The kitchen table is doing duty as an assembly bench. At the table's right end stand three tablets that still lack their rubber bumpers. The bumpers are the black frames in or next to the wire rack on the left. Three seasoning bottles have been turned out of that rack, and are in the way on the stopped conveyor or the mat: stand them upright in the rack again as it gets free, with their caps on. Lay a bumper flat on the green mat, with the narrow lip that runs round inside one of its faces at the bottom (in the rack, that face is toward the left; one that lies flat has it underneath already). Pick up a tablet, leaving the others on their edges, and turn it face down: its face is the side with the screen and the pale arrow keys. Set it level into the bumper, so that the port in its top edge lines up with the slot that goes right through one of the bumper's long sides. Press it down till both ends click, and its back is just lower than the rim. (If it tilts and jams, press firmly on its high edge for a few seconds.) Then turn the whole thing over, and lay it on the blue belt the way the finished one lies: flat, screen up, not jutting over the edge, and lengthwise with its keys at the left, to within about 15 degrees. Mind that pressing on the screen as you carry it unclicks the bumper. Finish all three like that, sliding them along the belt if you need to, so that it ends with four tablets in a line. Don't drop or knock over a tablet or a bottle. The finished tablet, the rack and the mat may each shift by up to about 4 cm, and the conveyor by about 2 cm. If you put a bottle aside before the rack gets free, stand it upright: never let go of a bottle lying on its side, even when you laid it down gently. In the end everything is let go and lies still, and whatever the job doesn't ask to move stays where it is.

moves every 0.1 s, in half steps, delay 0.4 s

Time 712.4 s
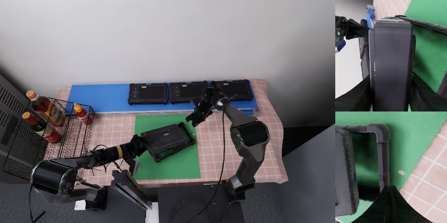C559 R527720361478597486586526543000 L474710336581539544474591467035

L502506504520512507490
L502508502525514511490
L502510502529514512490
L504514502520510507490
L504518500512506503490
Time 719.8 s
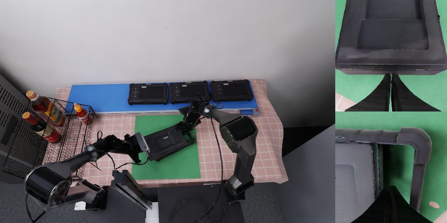C559 R514736357477596486585527546000 L464724333544587520544499410000

R463482480495502510500 L515478529510492493500
R463472480495502510500 L515476529510492493500
R463460480495500510500 L515476529510492493500
R463450480497500510500 L513474529510492493500
R463440478497500510500 L513472529512492493500
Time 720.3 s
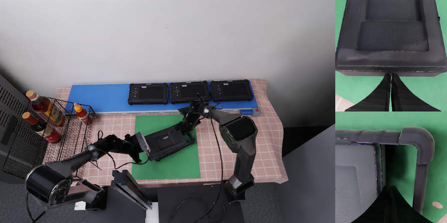C559 R514736357477596486586527544000 L464724333544587520544498410000

R461434476495500512500 L513472527512494493500
R461430476495500512500 L513470529512494493500
R473442483495498512500 L526468535514494493500
R483454489495498510500 L538466542514494491500
R490464493493498510500 L548464549514494491500
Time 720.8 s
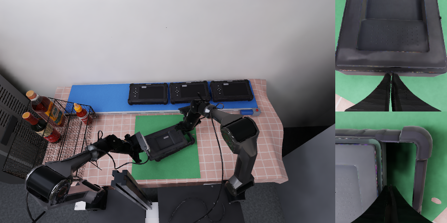C559 R514734357477596487586527543000 L464724333544587520545498411000

R494468496495498510500 L551464553514492491500
R492468496495496510500 L551462551514492491500
R488470493495496510500 L548462549514492491500
R483470489495494510500 L542462546514494491500
R477472485493494510500 L536464544514494493500
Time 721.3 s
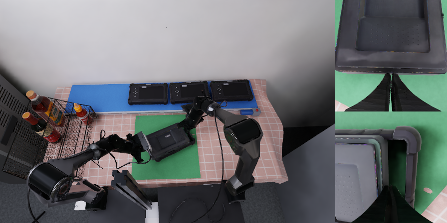C559 R517730358476596486586528542000 L466724334544587520544498410000

R471474480493494510500 L528472540514494493500
R467474478494496508500 L524480537514494493500
R465476478494496508500 L522486535514496493500
R463476476493496510500 L520488533514496493500
R463482476491496510500 L520488531514496493500
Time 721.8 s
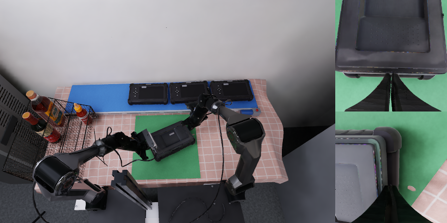C559 R521729361475596487586528542000 L471724336544587520545497411000

R463488476492496508500 L522488531514496493500
R463494476492496508500 L523486529514498493500
R463498474492498508500 L525486527512498493500
R469498478494498508500 L519484525512498493500
R477496483496496506500 L515482521510498495500
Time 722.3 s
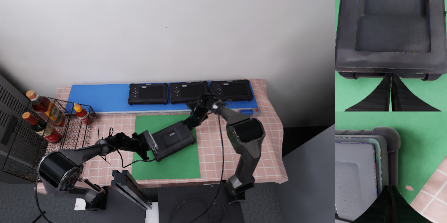C559 R522729361476596487586527543000 L471728336544588519545497411000

R481494485496496504500 L511482517508498496500
R487494489498498504500 L507486512506500498500
R492494494498498502500 L503490510506500498500
R498494498500498500500 L502494506
R502496500 L496498504504500500500
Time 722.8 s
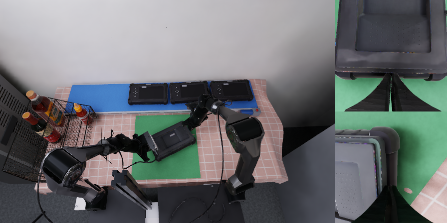C559 R522731361476596487586527543000 L472731336545587520545498411000

R510498505502498496500 L492500500502500502500
R510478505 L494480502
R508458502 L494460504
R500460500502516494540 L500462504502500504540
R492468500505534490540 L504476502500500508540
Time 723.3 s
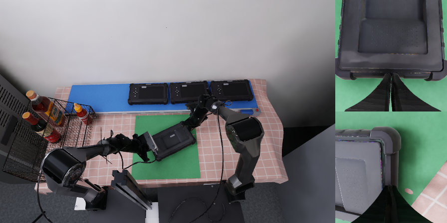C559 R522731361476596487586527544000 L472731336545587520545498411000

R486480497505546488540 L506490504497498510540
R484490493505550486540 L510494505495498510540
R486492495505550486539 L510496505495500512539
R486492497505550486523 L512500505493500512523
R486492497507552486507 L512500505493500514507
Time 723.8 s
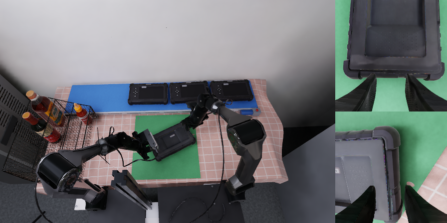C559 R521727360478597489590524535038 L472726337542588521545500411038

R486492497507552486500 L514500505493500516500
R486492495507552486500 L514500507493500516500
R486492497507552488500 L514500507493498518500
R486490497507552488500 L514498507491498518500
R486488499507552488500 L514498507491498518500
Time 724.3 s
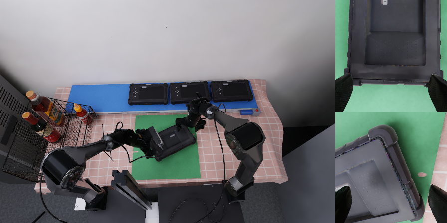C559 R517727358486599496599514502083 L475725339535592517545499411083

R492488504507534490500 L508500504495500512500
R492490504507532490500 L508500504495500512500
R492494500505534488500 L510500505495500512500
R494494500503532490500 L510498505495500512500
R494492500503534490500 L504500504500500508500
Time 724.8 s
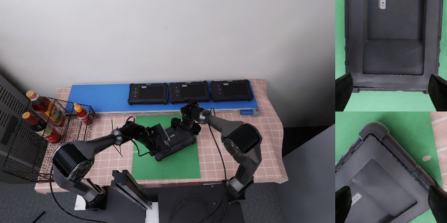C559 R513727356494600503595506468083 L478725340525596511545498411083

R492492498503536488500
R494492498503532488500
R500494500502522492500
R504494504502510494500
R504492506502504496500
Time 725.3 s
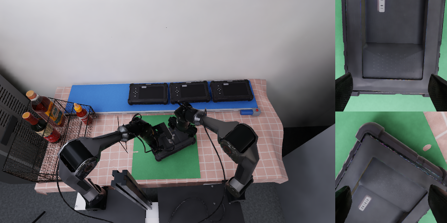C559 R511727355500600505586502449083 L479725341518598508545499411083

R504492504
R504492504
R504494504
R502496502
hold
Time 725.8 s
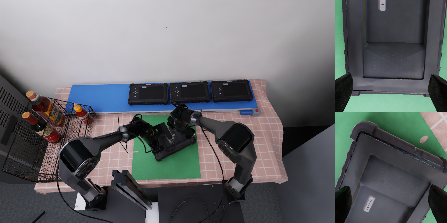C559 R510727354504600505579500439083 L479725341517598508545499411083

hold
hold
R504506500 L504508500
R508514500 L506518500
R512522501 L506526502
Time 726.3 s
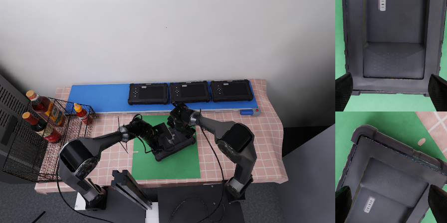C559 R510727355506600506579499439083 L479725341517598508545500411083

R514528499 L506530500
R516534493496500498500 L493536488494500504500
R519540487492500496500 L481542477488500507500
R521544483490502493500 L472546468485502511500
R521544481490502493500 L464550462483502515500
R517536485492502496500 L466544466485502513500
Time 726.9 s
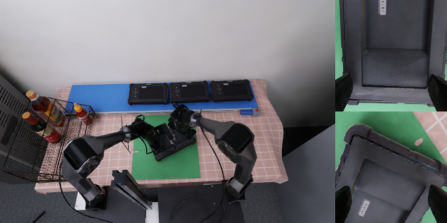C559 R511729354506600505579498439083 L481728342517598509545500411083

R521544479488502493500 L460550460483502517500
R523550475486502491500 L456556456481502519500
R526554471486502491500 L452560451479502519500
R526556471486502491500 L451564449479504521500
R526558469485502489500 L449564449479504521500
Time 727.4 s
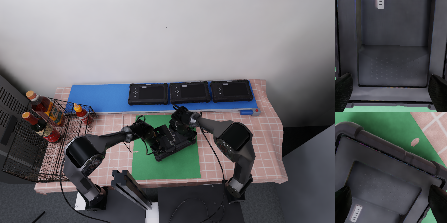C559 R513731353508600503579495439083 L480730341517598507545499411083

R528558467485502489500 L447566445477502523500
R530560466483502489500 L445570443475504523500
R530564464483502487500 L443570443475504525500
R532566462481502487500 L441570441475504525500
R534566460481504487500 L439570439475504525500
R532564462481502487500 L439570439475504525500
R532560462481502487500 L439570439475504525500
R532558462483502487500 L439568439475504525500
R532558464483502487500 L439568439475504525500
R532560464483504487500 L439570439475502525500
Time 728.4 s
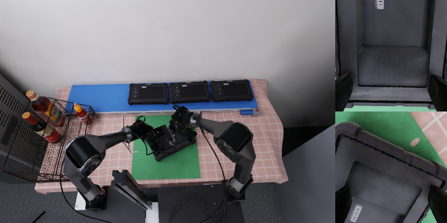C559 R513732353508600503579496439083 L480730341517598508545499411083

R532560462483502487500 L439568439473504525500
R532558462483502487500 L439568439473504525500
R532558462483502487500 L439568439475504525500
R521532477488502491500 L460542458483502517500
R511508491494500498500 L479514479489502509500
R502488504500500500500 L494490494498500502500
R495468516506500504500 L508468504504500496500
R507470516501504518460 L491474486497500482460
R521478517498508530460 L476480467492498468460
R533490514496512540460 L463488450490498457460
R534500508494514544460 L459494442490496453460
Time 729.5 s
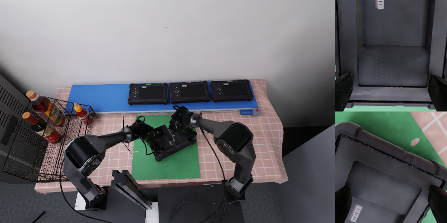C559 R513731353508600503579496439083 L480730341517598508545499411083

R532500506496514546463 L465500440493496452464
R532498506498514546480 L473506443494496454481
R528498505500514542500 L488532463500498468500
R526498505502514538500 L499556484503498480500
R520498505502512530500 L502558498503500490500
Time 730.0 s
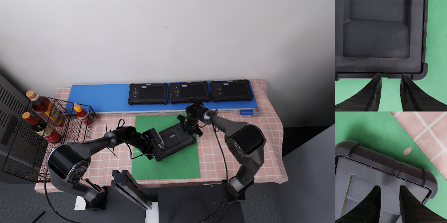C559 R518728355488599500574509433010 L474728332539592501545482413010

R524496505502514532500 L500538500
R528494505504518536500 L498516500
R532496504504520540500 L498504496
R532500502504520542500 L496504494
R520516501504514530500 L496504494
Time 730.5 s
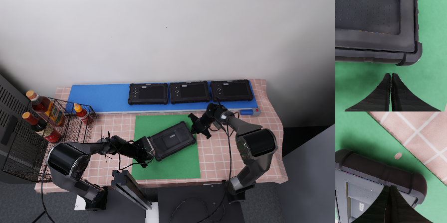C559 R524728355463593499563524426000 L472736327554584501542474413000

R508528498503508518500 L496504494
R500536496501504510500 L498502494
R502534498502504504500 L498502496
R506530500
R506528502
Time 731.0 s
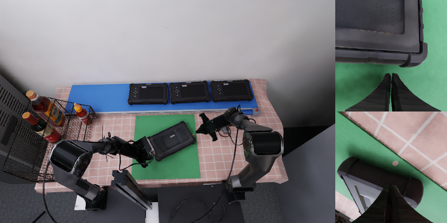C559 R530729356442581506546539420000 L472737327555584502543474413000

R506526502
R506526500500506502500
R506524498
R506522498
R508516500
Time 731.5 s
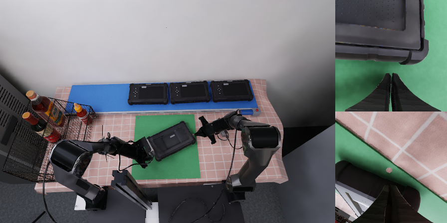C559 R529734355440579506545541421000 L471737327555584502543474414000

R508510500
R508508500
R508508498
R508508498
R506506498
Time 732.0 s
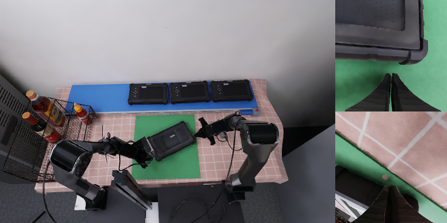C559 R528737355438579506545541421000 L472737327555584501543473414000

R504504500
hold
hold
hold
hold
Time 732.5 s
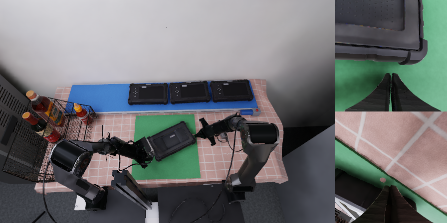C559 R529737355439579507543541420000 L472737326555584501543473414000

R494500498 L508500504
R488500497 L514500509
R482500495502498500500 L519498513
R480500495 L523496517500498500500
R477496487500494504500 L525490521502496498500
R473490479496492508500 L523484523504496496500
R470488468493488512500 L521480525506496494500
R466484462491486514500 L523476527506496492500
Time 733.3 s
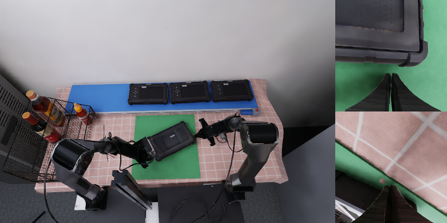C559 R528738355439579508542541419000 L473738327555584500542472414000

R462482460489484515500 L528470532507496490500
R455480450487482517500 L532464536509494486500
R451460447487484517500 L524446533509494488500
R447442445487484515500 L515428529511492491500
R443426441487484515500 L509412528511492491500
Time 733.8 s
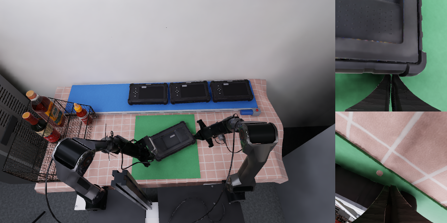C559 R526738352437578506543541420000 L475737327556583500543471414000

R441418439487482515500 L507404524513494491500
R438420451487480515500 L504408532511494491500
R436424465487480515500 L504412542511496489500
R433426473487480513500 L504412548511496489500
R433426475489480513500 L501412552511496489500
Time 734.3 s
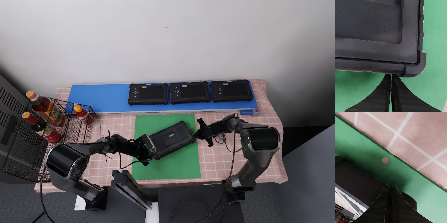C559 R525733352438578507541540418000 L473732328555584503546472416000

R431432484489480513500 L497420562511496491500
R428438494487480511500 L494428572511496491500
R424444502487480511500 L494434580513498491500
R422452504485480511500 L494438582512498493500
R424466502485480511500 L494452580510496493500
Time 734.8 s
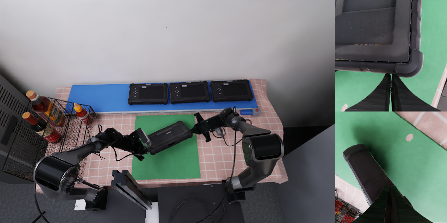C559 R521723355438578507541540418000 L469722331556583503546471416000

R424476496486482509500 L496464576510496493500
R429486488486482509500 L500470568510496493500
R435490475486482507500 L507474554512498495500
R440494469486482507500 L509478549512498495500
R440498465486480507500 L512480547510498495500
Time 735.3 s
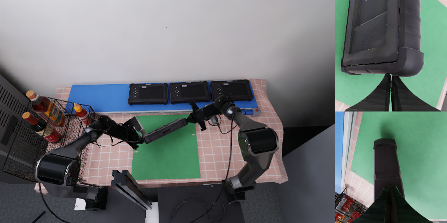C559 R515716366437577507542541419000 L463715341557582502545471416000

R440498463484480507500 L512480545510498495500
R440500461484480505500 L514480543510498495500
R442500457484480505500 L516482539510500495500
R442500455484480505500 L516482537508500494500
R442500455484480505500 L516480537508500494500
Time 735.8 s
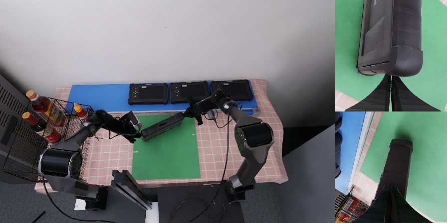C559 R512715372436577508541543419000 L460714347557582503546471416000

R444500453484480505500 L518480533508500494500
R447500447484480505500 L521480529510500495500
R449500443484478505500 L523480523510500495500
R451500441484478505500 L525480521510500493500
R451500441484478505500 L525480521508500492500
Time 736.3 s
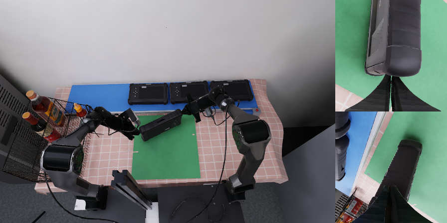C559 R510715376436577509540542419000 L458715351557582503546471416000

R451500439484480505500 L525480521508500494500
R451500439484480505500 L525480521508498494500
R451500439484480505500 L525478521508498492500
R451500439484480505500 L525478521508498492500
R462502452488482503500 L517484515506500496500
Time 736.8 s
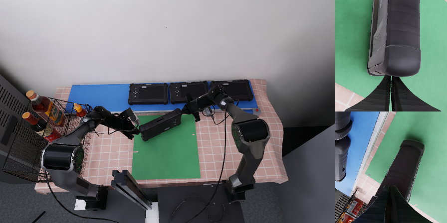C559 R509715376436577508540542419000 L458715352557582503546472416000

R474502465492486502500 L510490509504502498500
R483504477494488498500 L504494504504504500500
R495506488498492496500 L498500500502504502500
R504508498500496494500 L492504496502506504500
R513508511504500492500 L487508489500506508500
R536492506511496491500 L473482487504506508500
R552474501515492489500 L461454486506502508500
R564464495517490489500 L459434488510500509500
R563460481521488487500 L478422507514498509500
R560464465523484485500 L497416528517498511500
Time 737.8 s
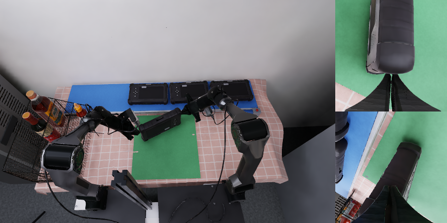C559 R510716376438578508542541419000 L457715350556583502544472415000

R554468459523484485500 L508416538519496511500
R554470459525482485540 L534438540520496509540
R556470461525484483540 L558458541518496509540
R556470463525484483540 L568470544518496507540
R554470463525484483529 L574484550520496507531
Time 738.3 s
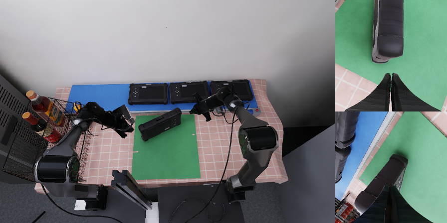C559 R523711374444581515550547427000 L452703351552585506545479413000

R554470461525484483515 L576496550520494507517
R552472459525484483505 L578504550518494505505
R552472459525484481500 L580504550520494505500
R550472459523484481500 L582504550520496503500
R548472460523486481500 L582502550522496503500
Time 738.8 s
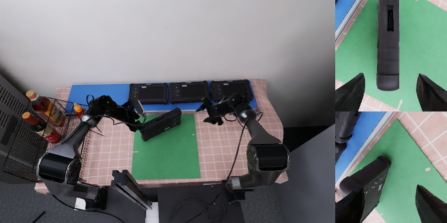C559 R534706367450583523561553441057 L465698356547588512544489411059

R548472458525486481500 L554496539518496501500
R546472458523486481500 L529490530514494499500
R540476462521486481500 L513484521510496499500
R528482471515488485500 L509482520510496497500
R521486475513490487500 L507482518510496497500
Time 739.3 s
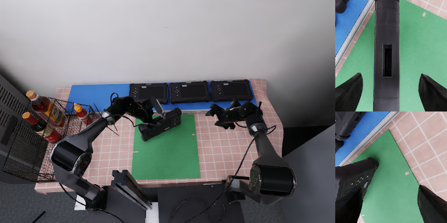C559 R545701359457584533571555455060 L480702362542589519544498410061

R521486477513492489500 L507482518508496496500
R519486479511494489500 L505484514506498498500
R515486481509494490500 L504488508
R513488483509494490500 L502496502
R513488483509494490500
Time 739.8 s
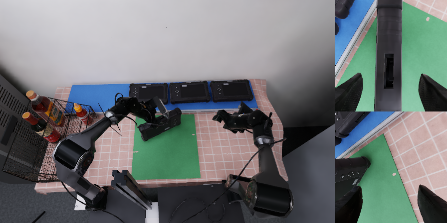C559 R552698353462583541578552466060 L482702364542588522546500411061

R513490483508494492500
R511490485506494492500
R505492488504496494500
R500492492
R500494494
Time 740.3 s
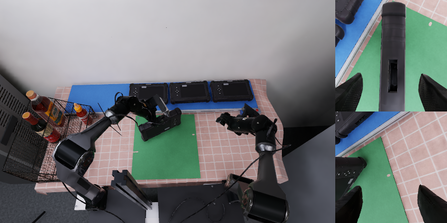C559 R555696351465582545582550472060 L483701365542587524546502411061

R500494496
R498494496
R498494496
R498496496
R500496498
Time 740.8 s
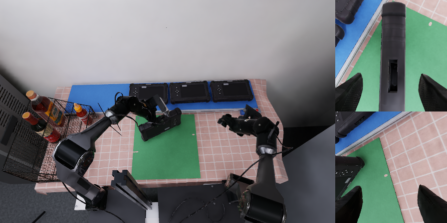C559 R556695350466582546583549473060 L483701365542587524546502411061

hold
hold
hold
hold
L508516504502500498500
L516530509
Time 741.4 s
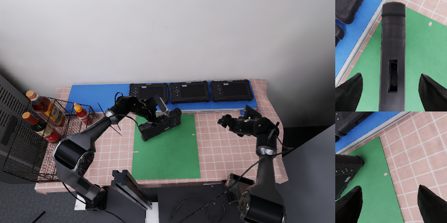C559 R556695349466582546583549474060 L483701365542587524546502411061

L516546509
L512556503500502500500
L506558498
L502558498
L502540498
L500522498
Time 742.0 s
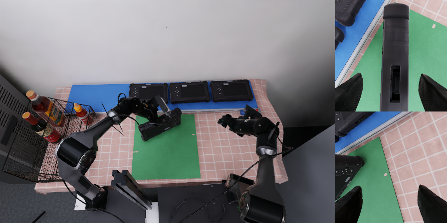C559 R556695349466582546584549474060 L484705367542587526547503412061

L500510496
L500508496
L500508496
L500508496
L500506496498502500460
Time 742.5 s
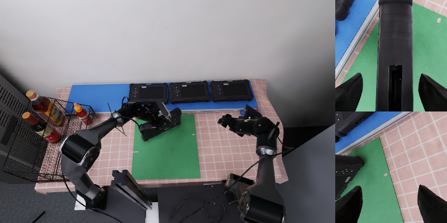C559 R556695349466582546584549474060 L485712367543587526546504411061

L500504496500502500460
L500502498500500500460
L498502500500500502463
L498502500500500502463
L498502500500500500463
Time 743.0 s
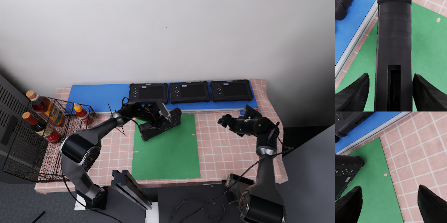C559 R556695349466582546584549474060 L485713367543587525546503411042

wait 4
L496468496
L494436494502500498490
L491408487
L491380486
L500388498508498492490
L507406514515496489490
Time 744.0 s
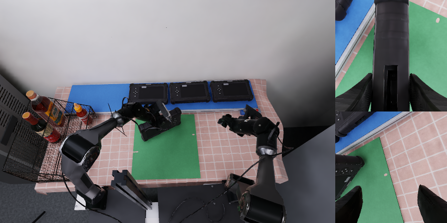C559 R556695349466582546584549474060 L485712367543587525546503411038

L509426522515494489490
L509440520513496491490
L509440518513496491490
L509440518513496489490
L507450516513496491490
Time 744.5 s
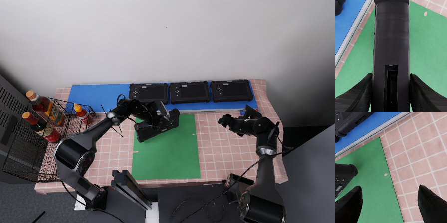C559 R556695349466582546584549474060 L482705362540590520543500410038

L505464510508496492490
L506482506504498496490
L504494504
hold
hold
